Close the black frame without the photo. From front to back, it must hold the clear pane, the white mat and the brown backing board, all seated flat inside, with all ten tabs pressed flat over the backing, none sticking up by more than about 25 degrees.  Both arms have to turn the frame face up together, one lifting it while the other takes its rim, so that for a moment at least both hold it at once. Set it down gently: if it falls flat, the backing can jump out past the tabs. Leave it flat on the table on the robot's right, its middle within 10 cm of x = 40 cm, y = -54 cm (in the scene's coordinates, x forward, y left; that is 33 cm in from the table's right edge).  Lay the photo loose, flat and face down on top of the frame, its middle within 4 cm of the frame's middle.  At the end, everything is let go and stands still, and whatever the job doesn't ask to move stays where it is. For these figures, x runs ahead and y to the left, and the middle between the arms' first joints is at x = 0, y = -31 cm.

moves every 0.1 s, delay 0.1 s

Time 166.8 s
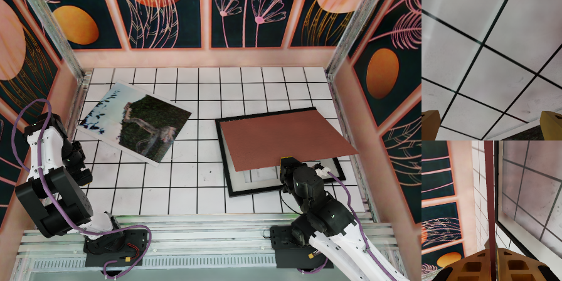C560 R560704347487547587511588454002 L396714342501600500449500586078

R500511507504500498499
R501511505503500497499
R502510503502500498499
R501510501
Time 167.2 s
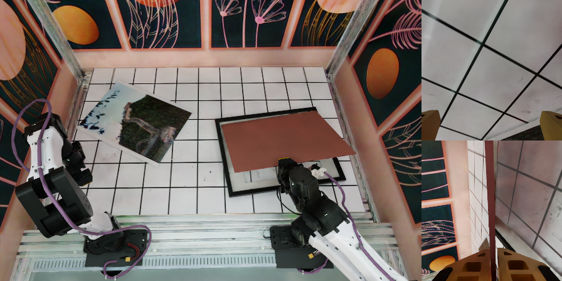C560 R560706348487544589511590457002 L396714342501600500449500586078

R500509500500499497499
R498509499500498497499
R497508499500497497499
R496508498500497497499
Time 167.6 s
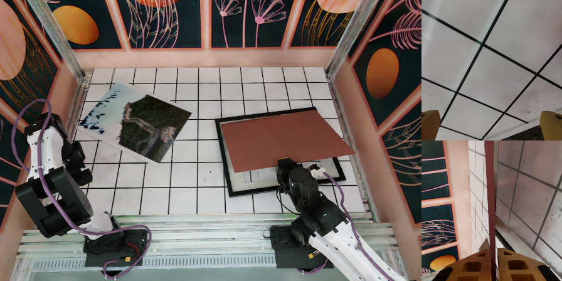C560 R559707349487543589512590458002 L396714342501600500449500586078

R495508498499497498499
R495509498499497499499
R497510499499499500499
R498511500498500502499
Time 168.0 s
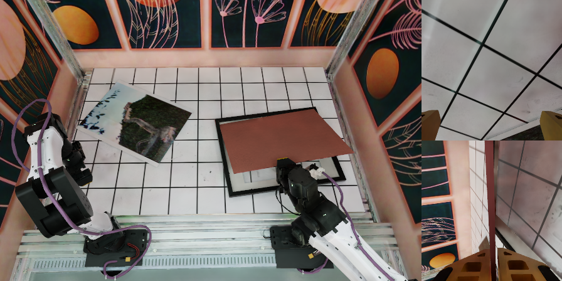C560 R559707349486543589512590459002 L396714342500600501449500586078

R498512501498501503499
R498512501498501504499
R499511503498501503499
R500510504498501502499
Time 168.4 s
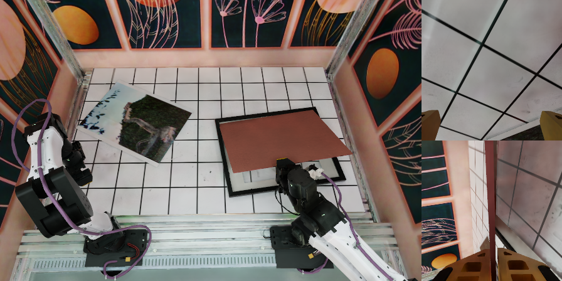C560 R558708349486543589510590458002 L396714342500600501449500586078

R501508506498501502499
R501507507498502501499
R501507508
R501506508
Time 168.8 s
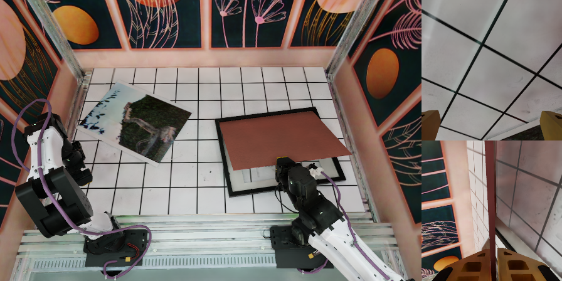C560 R559709351486543589507590457002 L396714342500600501449500586078

R501506506
R501505503
R500505501
R500505500
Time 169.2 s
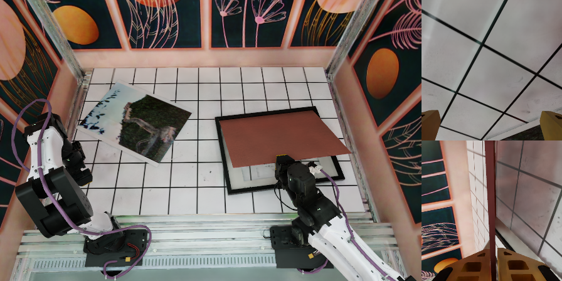C560 R559709353487543589507590457002 L396714342500600501449500586078

R500505500
R501505500
R501505500
R501505500
R500505499
R500504499
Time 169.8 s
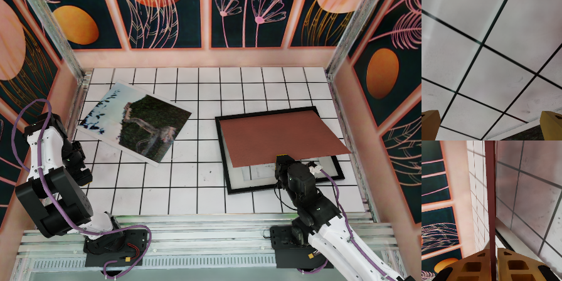C560 R559709353487543589507590457002 L396714342500600501449500586078

R500504499
R500504499
R500504499
R500504499
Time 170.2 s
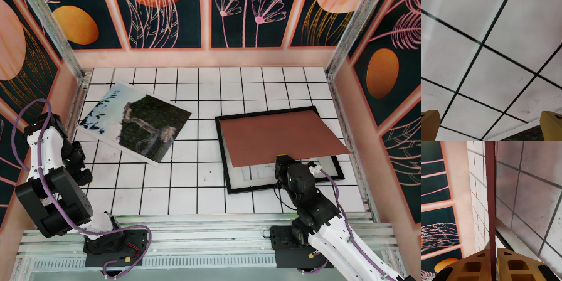C560 R559709353486543589507590457002 L396714342500600501449500586078

R501503499
R501503499
R501503499
R501503499
R500503499
R501503499
R501503499
R500503499
R500503499
R501503499
R501503499
R500502498
R499501498
R498500497
R498500497
R499500498
R500500500
R499500501
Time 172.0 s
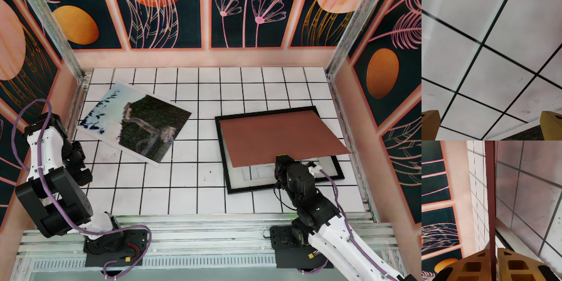C560 R559709353487543589507590458002 L396714342500600501449500586078

R499500502
R499509499491500499525
R499519495484500498525
R499525493479500498529
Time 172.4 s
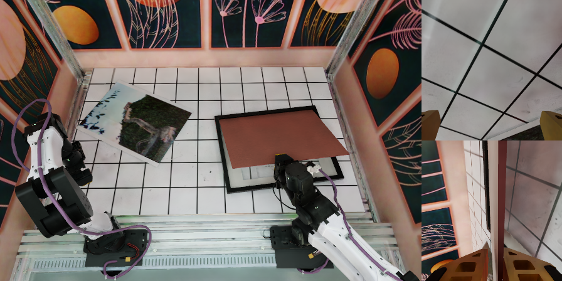C560 R559716352489553584511585449026 L396714342500600501449500586078

R497515496481501502513
R496507501483502504518
R494507503483502505512
R493507505482502505517
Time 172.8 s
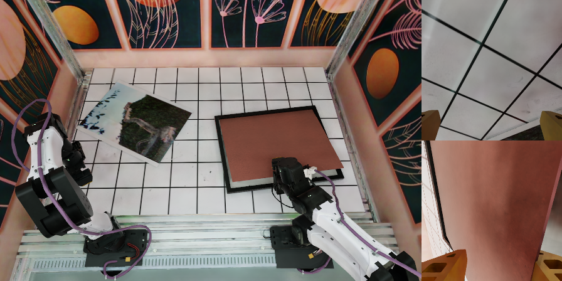C560 R560727349493574567516567428049 L396714342500600501449500586078

R492506506482502504511
R491503508483502504515
R492504507482502503510
R494502503487502503505
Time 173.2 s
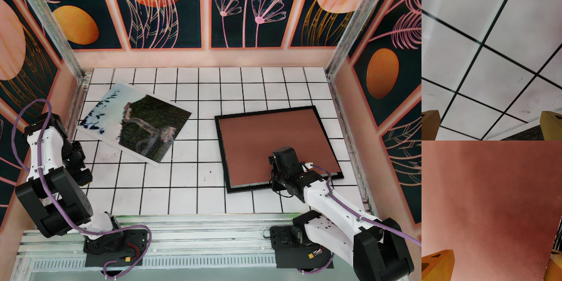C560 R559731351495586550515551415069 L396714342500600501449500586078

R496501498491501503500
R497499494494501502500
R499499491493501501500
R500498487491501500500
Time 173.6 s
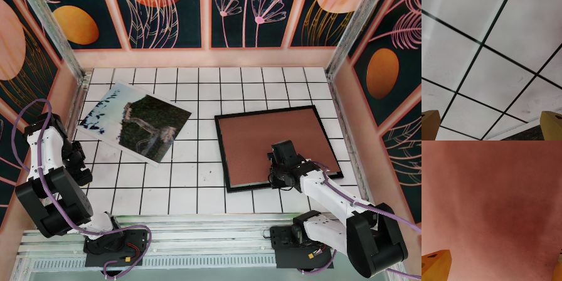C560 R559732351495589546514546412069 L396714342500600501449500586078

R501498485491501500500
R503497481491501500500
R505496479492501500500
R506488477493501500500
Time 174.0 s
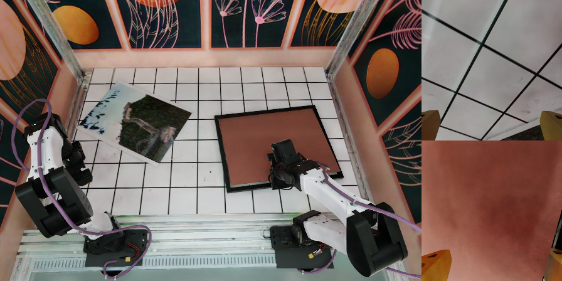C560 R559731349495591542515542411069 L396714342500600501449500586078

R506480476493501500500
R505468479495501500500
R503456486497501501500
R502464490
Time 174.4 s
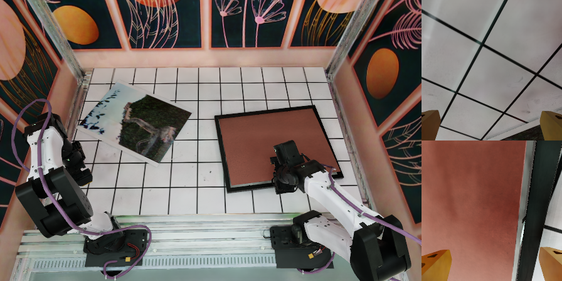C560 R561725344496592538516539409069 L396714342500600501449500586078

R502478490497502501500
R502492489496502501500
R501494491497502501500
R500492495
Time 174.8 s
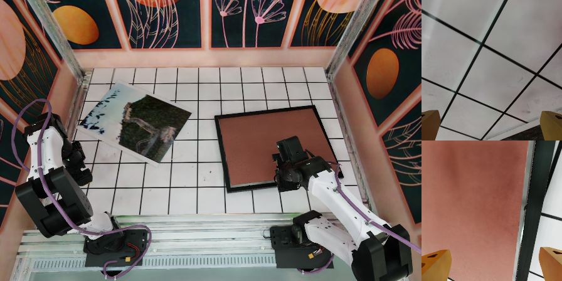C560 R561722343497593537516537409069 L396714342500600501449500586078

R500491496
R499491498
R499492500
R499496500
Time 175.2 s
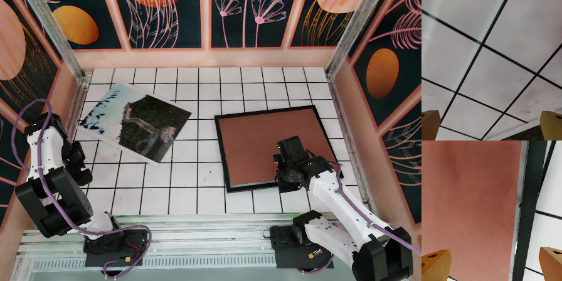C560 R561720342496593537515537408069 L396714342500600501449500586078

hold
hold
hold
hold
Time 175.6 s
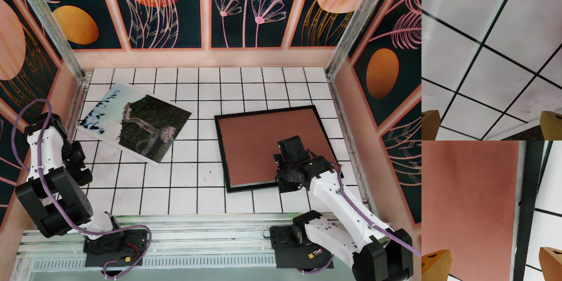C560 R562720342496593536514537408069 L396714342500600501449500586078

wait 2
R508501510499492497500 L507501512501508500500
R516502519497486493500 L513503524501516501500
R523504526494479490500 L518503535502524502500
R522506528493473489500 L520502541503528503500
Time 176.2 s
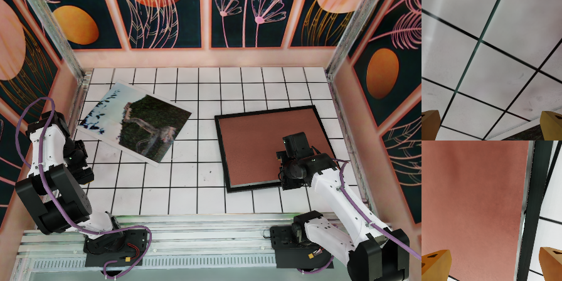C560 R566719346498594534519533408069 L399715346501600499459501591078

R521506529493469490495 L518502542504528504500
R521504530495467491495 L517502541504528504500
R522505531495466492500 L517502541504529505500
R523507530495466492500 L517502541503529505500
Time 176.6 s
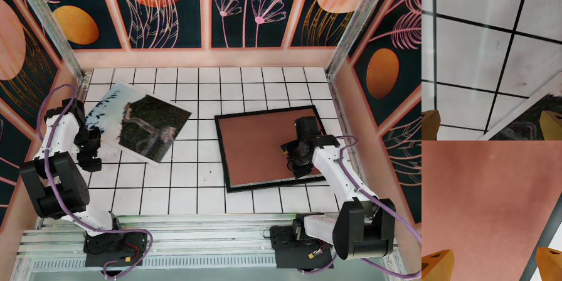C560 R575720355499597525543523413065 L405716358500600502485498599078

R523508530494466493500 L517502541503529506500
R523508529494466494500 L517502541503530506500
R524508529494466496495 L517503540503530506500
R524509526493466497495 L517502540503530506500
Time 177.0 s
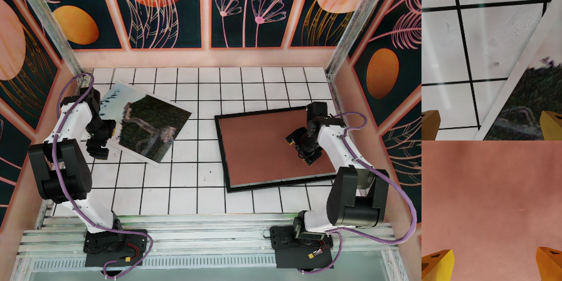C560 R583720367499598521567516427063 L412718370499600504513496599078

R524511523491466498495 L517503540503530506500
R523512521491466499500 L518503540503530506500
R523513520491467500500 L518503540503531507500
R523513518491467501500 L519503540503531507500
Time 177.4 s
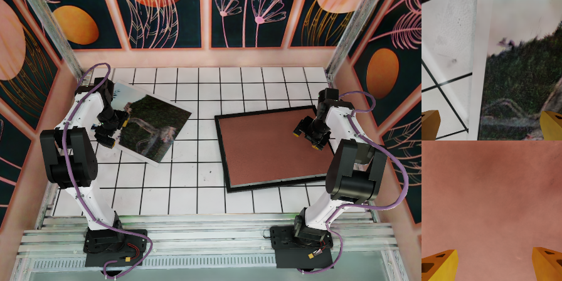C560 R593720378497599516585511448058 L418719382497600507539495592078

R523514519491467503500 L519503541503531507500
R522515518491467504500 L519504540503531506500
R521516517491467505494 L519504539503531507500
R520516515491467506494 L519504537502531507500
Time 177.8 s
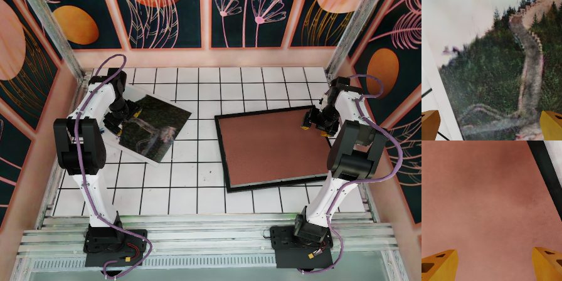C560 R602721389494599512596509473056 L424720395496599512563493577078

R520516515492467507495 L520504537502531507500
R520517514492467509500 L521505536501531507500
R515529508492471509500 L521506532499531508500
R509540502492475509500 L521507530498531508500
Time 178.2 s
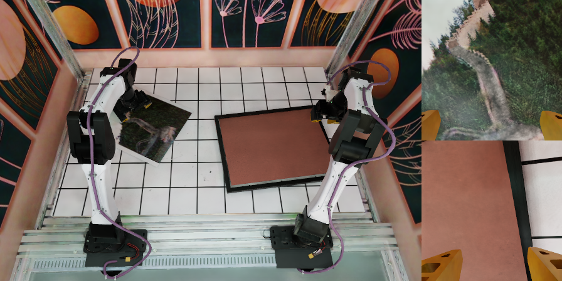C560 R612722400489599510599511500051 L430721410496598519582492556078

R499538492491483508500 L519512524497529508500
R495528490493489507500 L517517519497527508500
R494517491495493506500 L511524507496519507500
R495513492496496505500 L507527500496513505500
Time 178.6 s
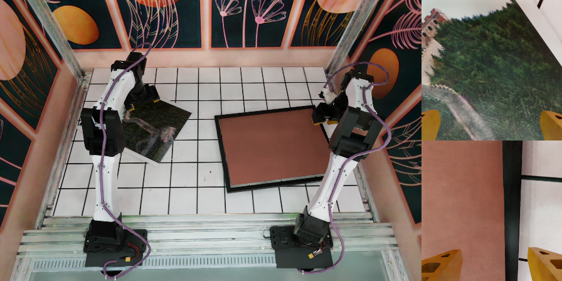C560 R613728400485599504598514512051 L435724419496598520594496535078

R495513492495497505500 L504526498497508504500
R496513492495498505500 L503523497498506503500
R496513493495498504500 L503523500499504503500
R497511494496499503500 L503522501499504503500
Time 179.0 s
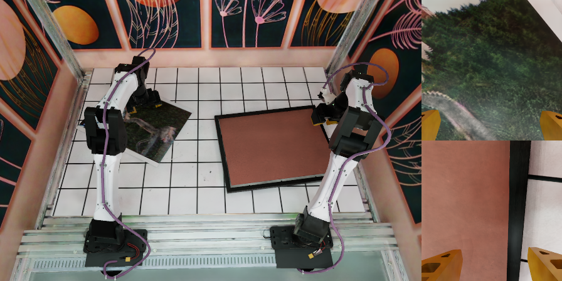C560 R612730399483598502598517514051 L435729417496598517595499531078

R498506496498499502500 L504518502500503503500
R499502498 L503519501499503503500
L503521499499503503500
L504519499499503503500
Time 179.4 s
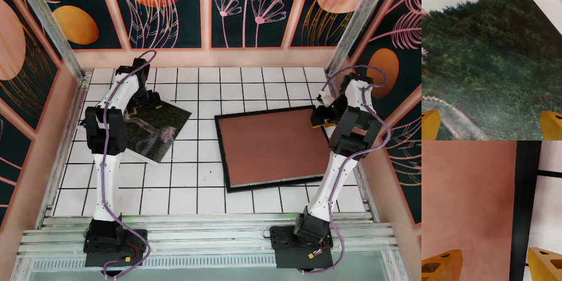C560 R612731398481598500597519515051 L435731417496598517595499531078

L503520498499503503500
L504518500499503502500
L504517500499503502500
L504515500499503502500
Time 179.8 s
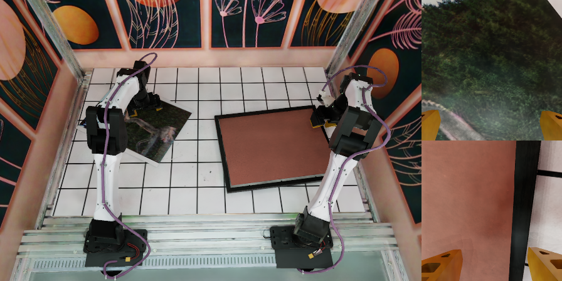C560 R612731398481598500597519515051 L435734417496599516595499531078

L504513500499503502500
L504512499499503502500
L504512499499503502500
L503511499499502502500
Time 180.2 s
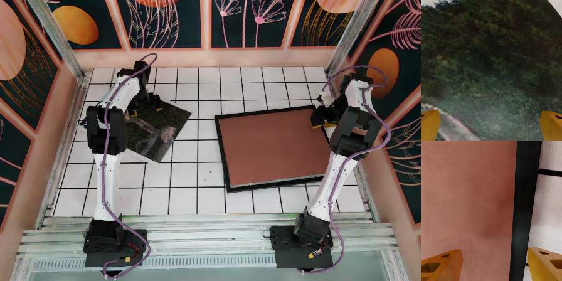C560 R612732398481598500597519515051 L435735417495599516596499530078

L503508499
L501503500
hold
L499498501
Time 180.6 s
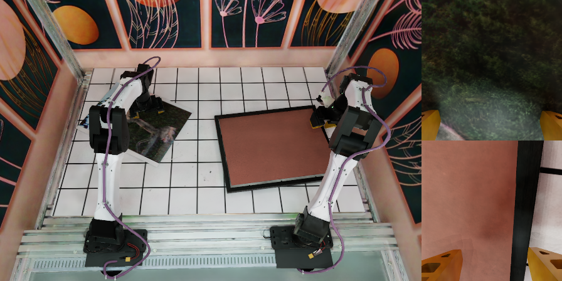C560 R612732398481598500597519515051 L436737417494599516596501528078

hold
hold
R499503501
R499508501
R499508501
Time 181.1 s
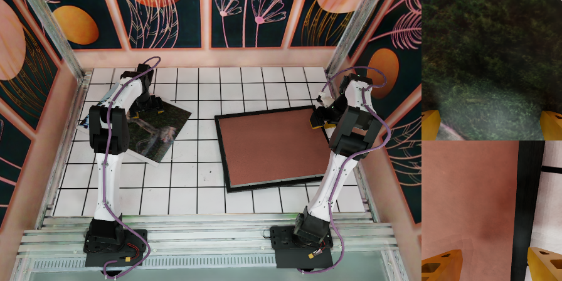C560 R611733396480598498597520514051 L436737417494599516596501528078

R500505505
R501504507503501499500
R500505507503501499500
R497504506
R493504505502500500500
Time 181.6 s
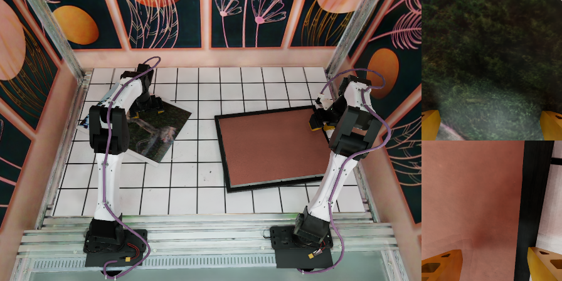C560 R611734396480598498597520514051 L436737417494599516596501528078

R490504504
R488504503501500502500
R485504502
R482504501500500503500
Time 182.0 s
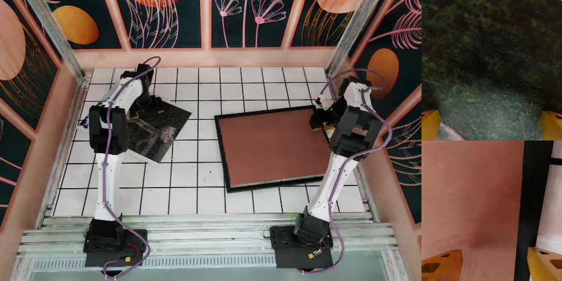C560 R611734396480598499597520514051 L436737417494599516596501528078

R478504501499500504500
R475504500498500505500
R476504500498499505500
R478504500498499505500
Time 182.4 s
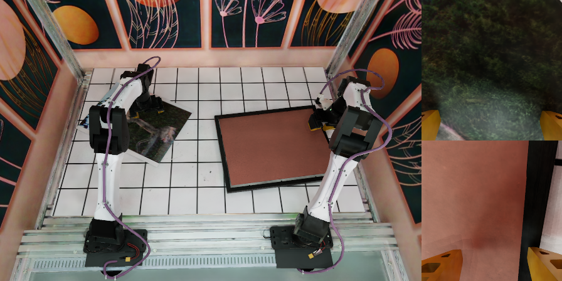C560 R610734396480598499597520513051 L436737417494599516596501528078

R485491500499499503500
R491479501500500501500
R496466503500500500500
R503455506502500497500
